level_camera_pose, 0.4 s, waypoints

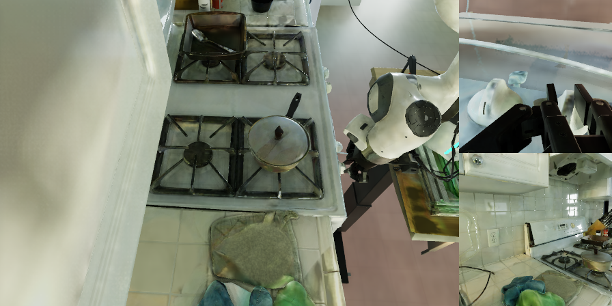R 348 773 439, -4 97 24, 0 24 -97, 24. Camera 715, 0 85 53, 100 1 0
R587693360496597524500524403024

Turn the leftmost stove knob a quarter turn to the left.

R587696359496593536503536407019
